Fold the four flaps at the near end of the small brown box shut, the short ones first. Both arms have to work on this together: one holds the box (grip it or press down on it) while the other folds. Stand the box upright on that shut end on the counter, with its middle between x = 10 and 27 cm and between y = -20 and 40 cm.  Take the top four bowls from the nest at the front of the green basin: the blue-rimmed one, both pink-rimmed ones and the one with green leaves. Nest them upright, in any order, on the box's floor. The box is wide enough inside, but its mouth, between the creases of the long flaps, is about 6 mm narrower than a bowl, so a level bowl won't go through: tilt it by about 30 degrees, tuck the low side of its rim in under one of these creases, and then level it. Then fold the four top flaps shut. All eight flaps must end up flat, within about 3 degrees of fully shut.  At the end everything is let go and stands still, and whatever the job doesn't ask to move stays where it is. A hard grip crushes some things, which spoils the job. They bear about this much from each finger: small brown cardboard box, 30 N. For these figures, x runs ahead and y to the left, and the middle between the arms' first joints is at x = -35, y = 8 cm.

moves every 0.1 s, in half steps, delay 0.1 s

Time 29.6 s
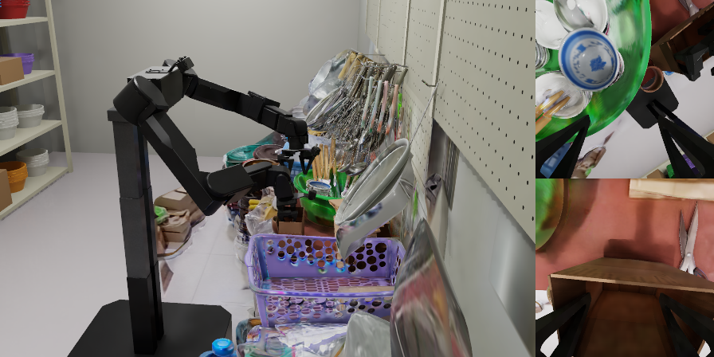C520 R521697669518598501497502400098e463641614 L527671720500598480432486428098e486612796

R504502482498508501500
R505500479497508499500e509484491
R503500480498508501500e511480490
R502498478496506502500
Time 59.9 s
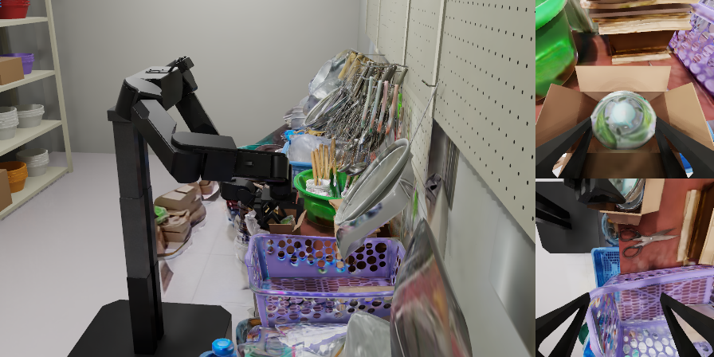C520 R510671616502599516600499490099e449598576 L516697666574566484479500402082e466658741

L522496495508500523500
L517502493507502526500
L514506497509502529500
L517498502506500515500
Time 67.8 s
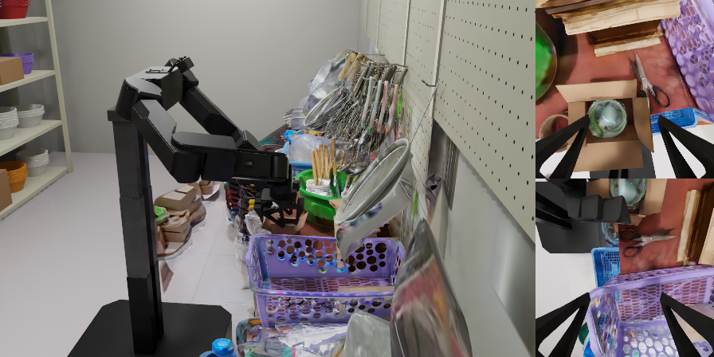C520 R510671616502599516600499490099e449598576 L517689656547587488474501403098e482639731

L505494540
L511488542
L506494533499500498487
L502502526499502498487
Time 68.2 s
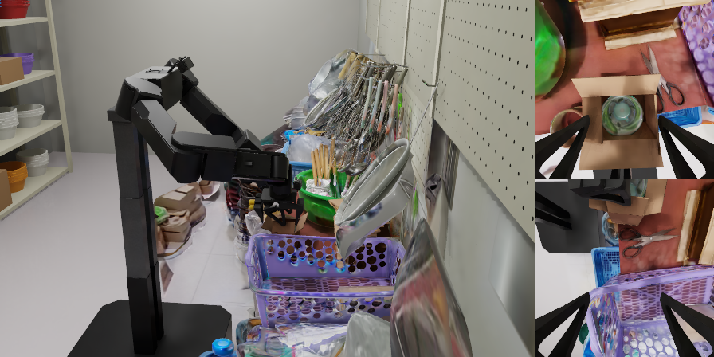C520 R510671616502599516600499490099e449598576 L518689665546588489476501403096e483640737

L496508513499502503493
L494518505499500503493
L493522499501500502493
L489528501
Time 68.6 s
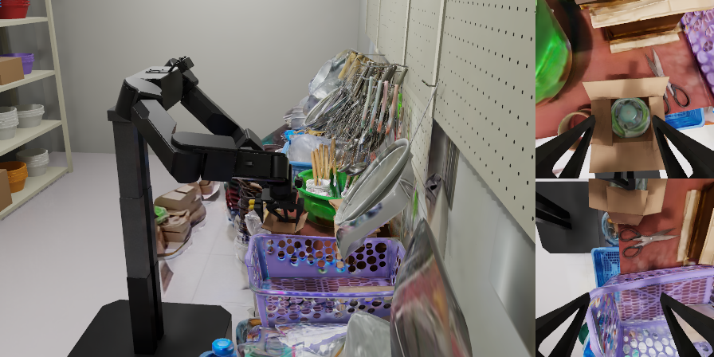C520 R510671616502599516600499490099e449598576 L520689667547587488474501403081e483640741

L487530498
L487534498
L487532496
L486530494
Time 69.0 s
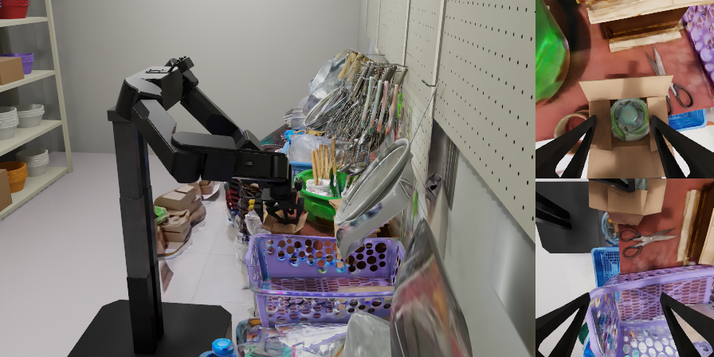C520 R510671616502599516600499490099e449598576 L520692668548587489474501403079e482642741

L486524491
L486518490
L485512488
L482510487
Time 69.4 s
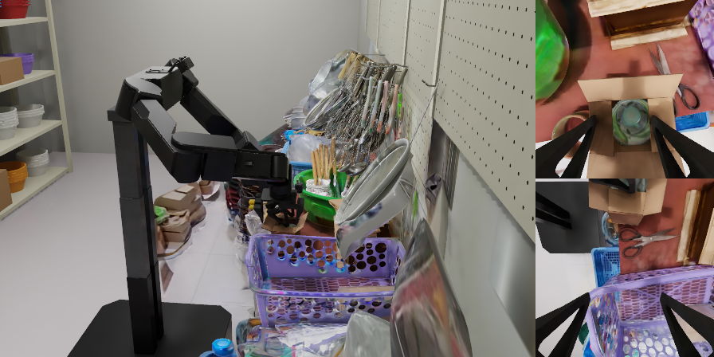C520 R510671616502599516600499490099e449598576 L520694668548587489475502403079e481643741

L482510487
L487508489
L493506495
L497504499
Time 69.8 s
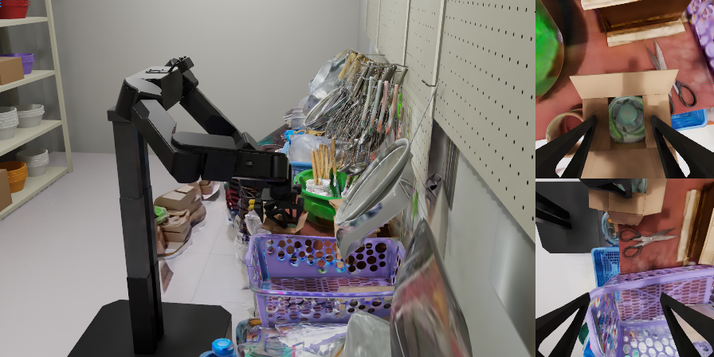C520 R510671616502599516600499490099e449598576 L519695667546588489475501403079e481643740

L497504499
L497504499
L497504499
L496504502
L497474511499502503500
L499446521500506504500
L509424527501510497500
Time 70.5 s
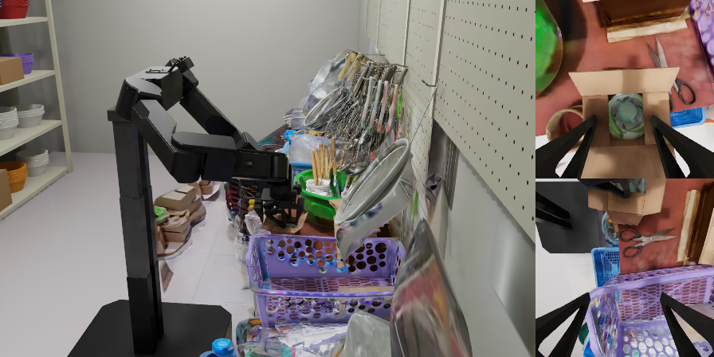C520 R510671616502599516600499490099e449598576 L516694667542590489475500403079e482642741

L526420550501508493500
L517432563500510496500
L507446569501510497500
R494510528499502494500 L501458572503510496500
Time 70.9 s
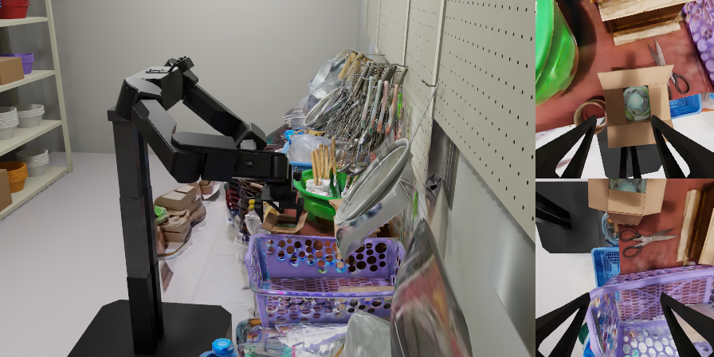C520 R510671616502599516600499490099e449598576 L516683675539591487469500405079e487636750

R491518557498504488500 L499464571500510496500
R473524577500496487500 L497470576501508497500
R469528579500496487500 L496472583502508499500
R473522577499498485500 L496470579501510497500
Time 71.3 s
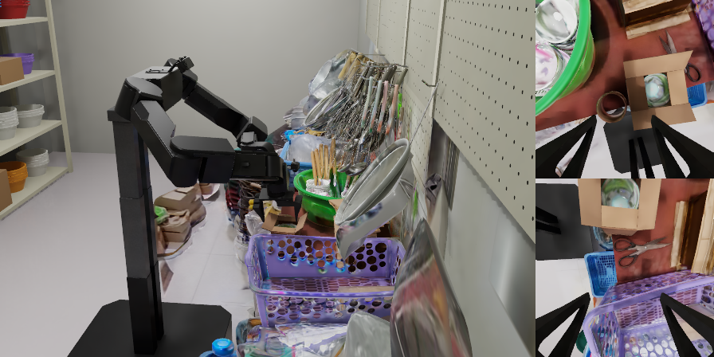C520 R511674626513598514598489485099e448601576 L514680688537592486464500407079e488633765

R475520578499498485500 L497468581501508497500
R473520586500496487500 L496468579500508500500
R475520590500496487500 L498466578499508498500e494456584
R478520600502494486500 L500464579501506497500e492452583
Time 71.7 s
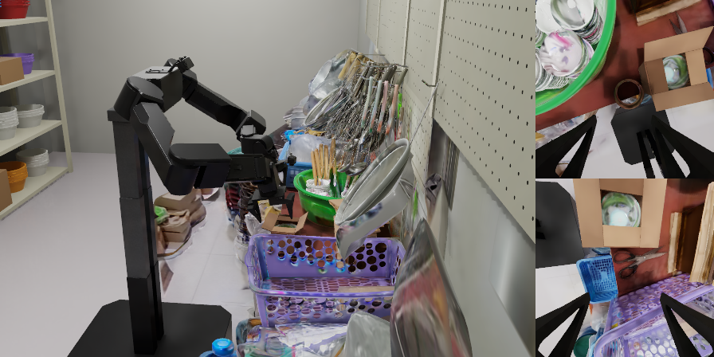C520 R508678637525596510595477482099e447608577 L511678703533593485459500409079e486629780

R478524597502494487500e514562531 L501462580502508495500
R479526590503496489500e513566534 L496466579501508497500
R482526586503498489500 L492470581500506500500
R489526574503496492500 L494470580501504497500
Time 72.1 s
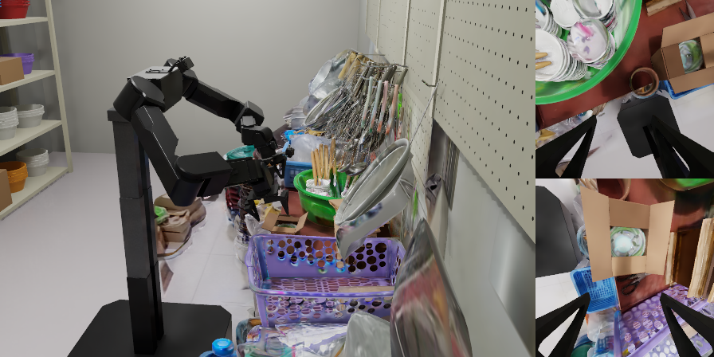C520 R506683651536593508592466481099e449618582 L509675717530594484453500412079e482623795

R494530566503496496500 L492470581501504497500
R499536555 L487476579500506500500
R501548558500496500500 L496480552
R509556556499498498500 L499486523
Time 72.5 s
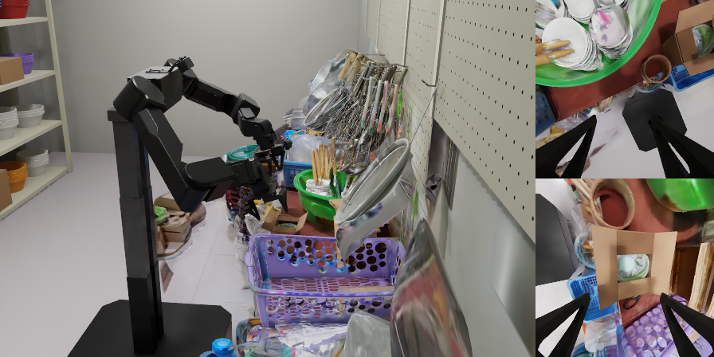C520 R506687662540591509591462482099e453625589 L508672731529594484450500413079e475618809

R519538535 L498488501
R531514511 L497488499e505484502
R537492492 L499488498e505484502
R538474496 L501486502
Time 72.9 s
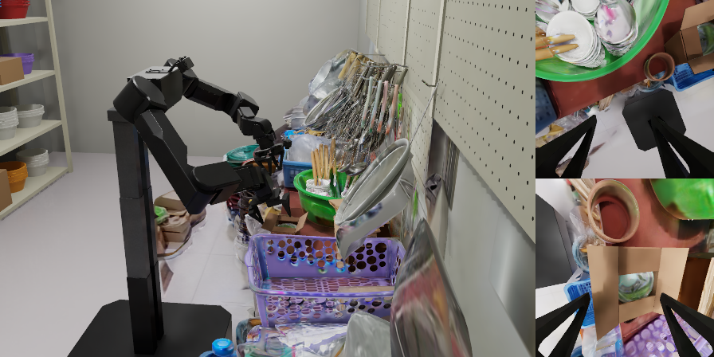C520 R510692667540591509591462483099e457629594 L507672732528595483451499413079e474617811

R531468504 L507486501
R533466503501502502500 L504492503
R541478501503502510500 L503494505
R550488501505500513500 L503496505
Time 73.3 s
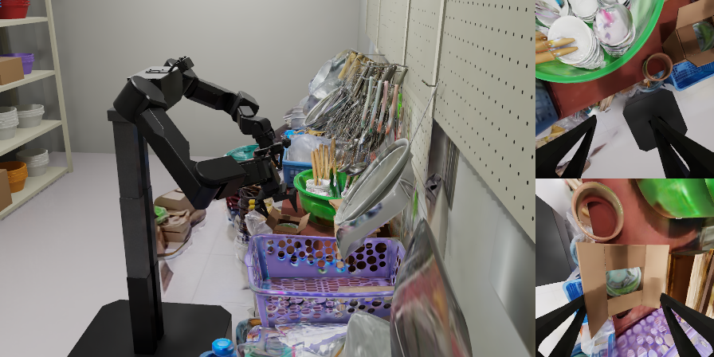C520 R515687666537592509592465483099e460625595 L507670731529594483450500414079e474616811

R554506495504504516500 L501500506
R551518494504504521500e531498533 L499502503
R536528495505504527500
R525530500508506532500
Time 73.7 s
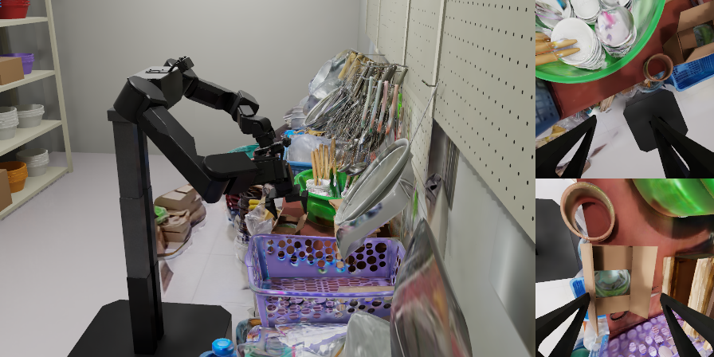C520 R522688665523596513596479484099e466622599 L507670732530594483450500413079e474615811

R519530497504504534500
R516530496504504534500
R496522500501504520500
R480510501496506505500
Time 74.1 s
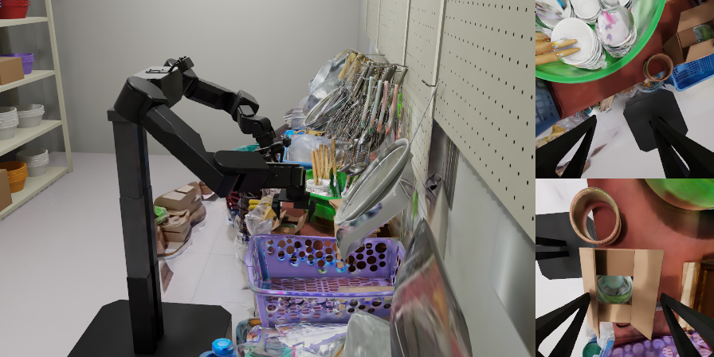C520 R524692665501598518598502482099e471621605 L507670732530594483450500413079e474615811

R464494512499498498500
R456488514502496495500
R462488509501498497494
R464488510502496499494
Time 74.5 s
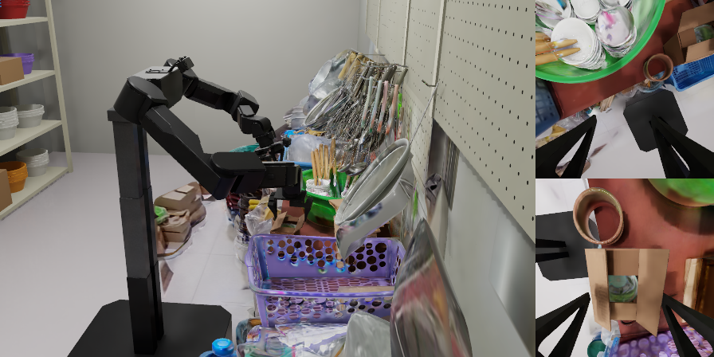C520 R520690666504599516598499480098e469621603 L507670732530594483450500413079e474615811

R478498509502498499489
R485506506503498501489
R496508500501498502489
R499510498501500502489
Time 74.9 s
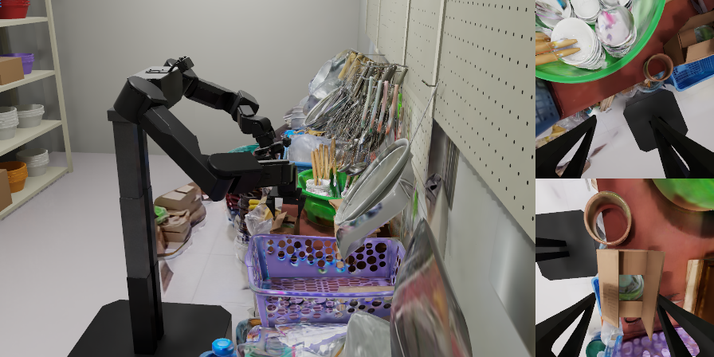C520 R517689667505599516598499482082e468622602 L507670732530594483450500413079e474615811

R499518498501502502489
R498526496498502501489
R495524498498500501489
R494522501499500503489 Le504490500
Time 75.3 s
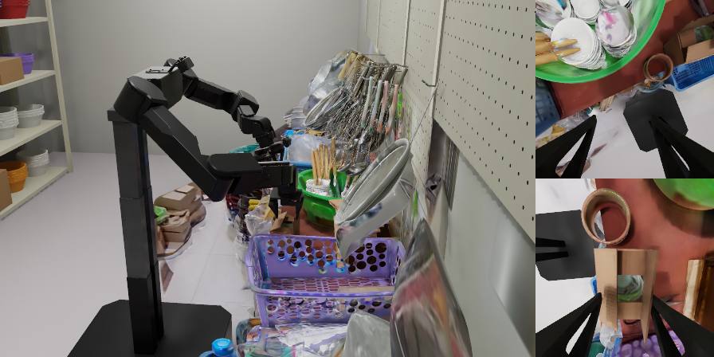C520 R517691666505598517598498481063e468622602 L507670732530594483450500413079e475615811

R496524500499500503489 Le504490500
R496526500499500503489
R493528504499500503489
R492528506499500503489
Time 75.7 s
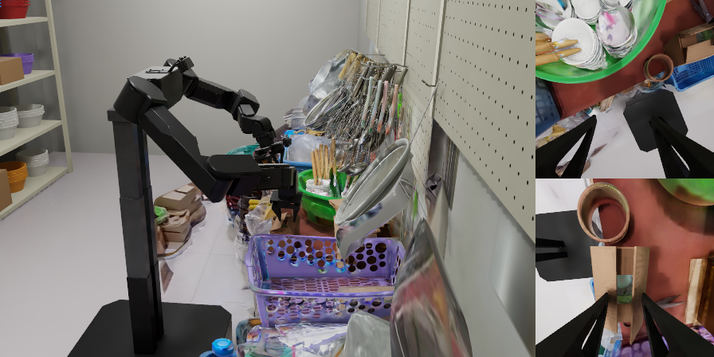C520 R518693666505598517598498481045e467623602 L507670732530594483450500413079e475614811

R490528507499500503489
R491522509499498503492
R491516509
R493514508
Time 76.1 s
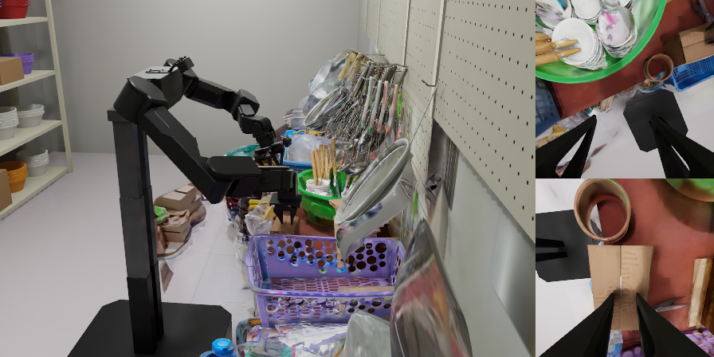C520 R517695665505598517598498481030e467624602 L507670732530594483450500413079e475614811

R493514508
R493514508
R493512508
R493512508
R493512508
R493512508
R493512508
R493512508
R486486507
R480458508497500499500
R454462511499498489500
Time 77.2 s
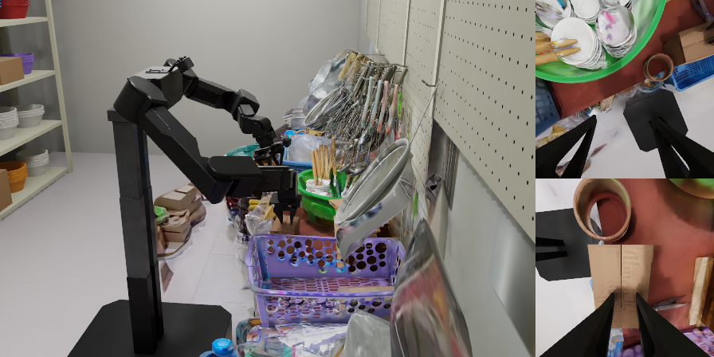C520 R517694666505599515598499480030e466624601 L507670732530594483450500413079e475614811

R434476507500498478500
R426494496500498482500
R420500506501494484500
R429496506497496477500
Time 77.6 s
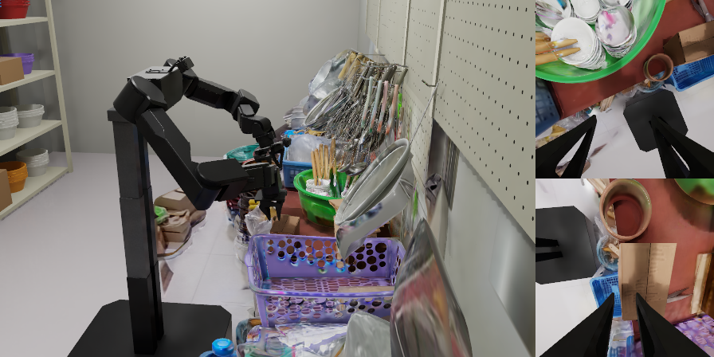C520 R506692667517598512597486479030e459627595 L507670732530594483450500413079e475614811

R428496508500496482500
R448526504499496485500
R473550500497498481500
R478544498498500492500
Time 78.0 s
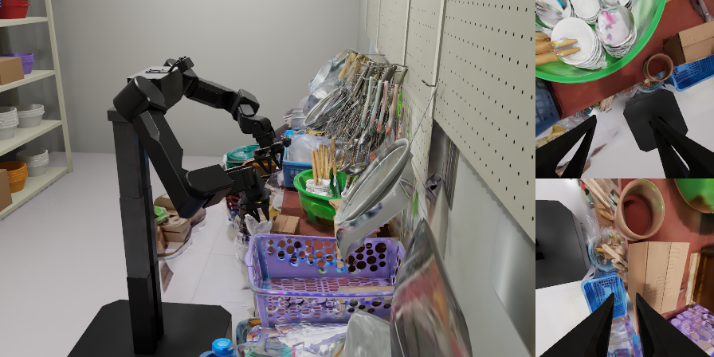C520 R498695668533594511593469480030e451632592 L507670732530594483450500413079e475614811

R483552498497500495500
R502558495497500486500
R498554492496502493500
R499544498497500499500
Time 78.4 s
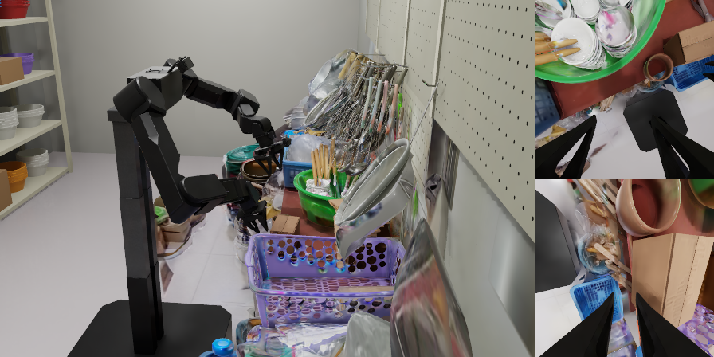C520 R496705667541591509590461481030e448637593 L507670732530594483450500413079e475614811

R527526500499500494500
R522516495
R521506493
R528498497
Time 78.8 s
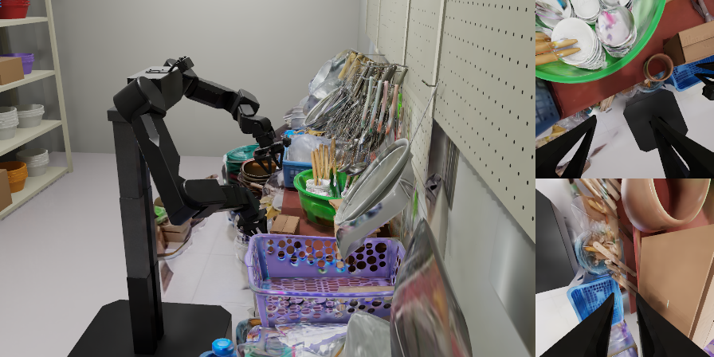C520 R498711666542590508590460481030e448640595 L507670732530594483450500413079e475614811

R528494497
R529492499
R525494500
R529494499
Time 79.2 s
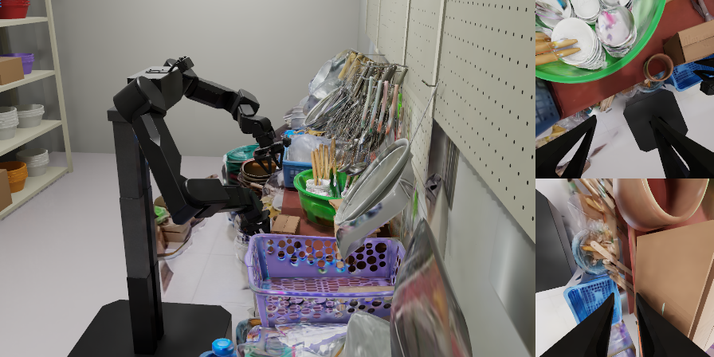C520 R501712666542590508590459482030e449639596 L507670732530594483450500413079e475614811

R521492498
R520492499
R522492500
R527492500
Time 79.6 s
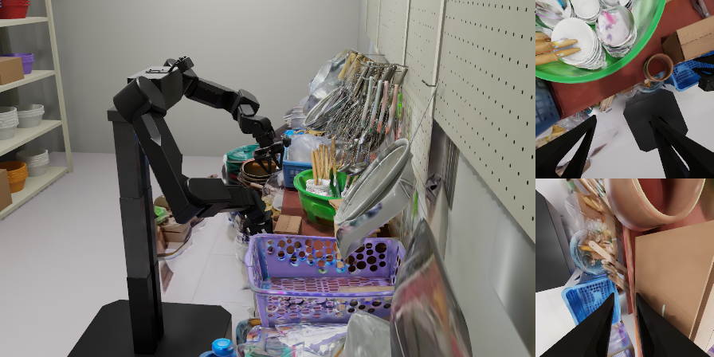C520 R503712666542590508590459482030e450639597 L507670732530594483450500413079e475614811

R527492500
R521490501
R513490500e498504501
R512490501e496504500
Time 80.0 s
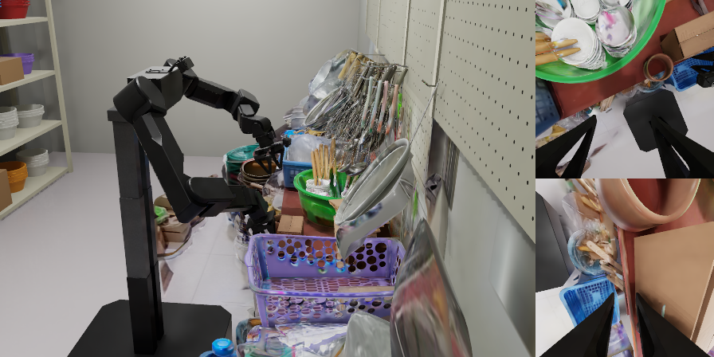C520 R505712665542590508590459483030e451638597 L507670732530594483450500413079e475614811

R513492502
R505498502
R504498503
R503496501
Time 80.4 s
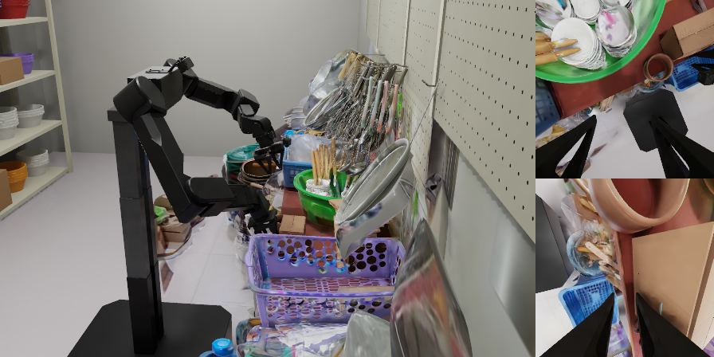C520 R506711666543590508589459482030e451639597 L507670732530594483450500413079e475614811

R503496501
hold
hold
hold
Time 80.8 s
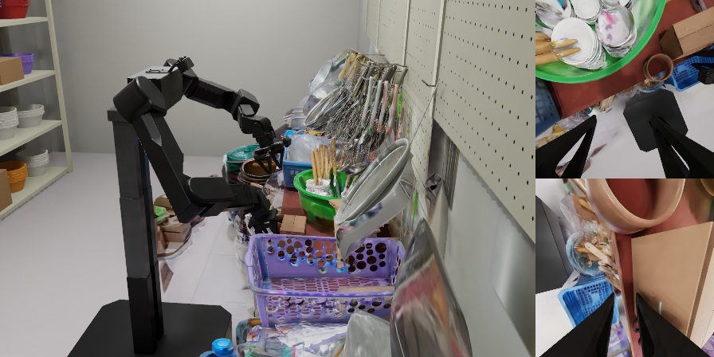C520 R507711666543590508589459481030e451639597 L507670732530594483450500413079e475614811

hold
R474480502
R448460504
R449422506504496500517
R468398487503498501517
